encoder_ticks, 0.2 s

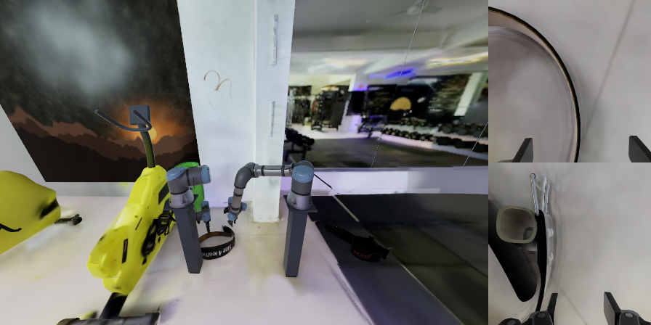R joints -24 -190 -66 -14 90 8, 376 113 98, 0 0 -100, 84 -54 0, 46. L joints -69 -199 -108 36 90 -90, 301 359 100, 0 0 -100, 93 36 0, 88. Camera -751 -82 1202, 94 5 -34, 5 -100 -2
1770,-112,1293,1890,3074,2133,46,1264,-211,824,2457,3074,1021,88

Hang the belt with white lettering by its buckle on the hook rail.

1803,-113,1339,1843,3075,2157,46,1264,-211,824,2457,3074,1021,88
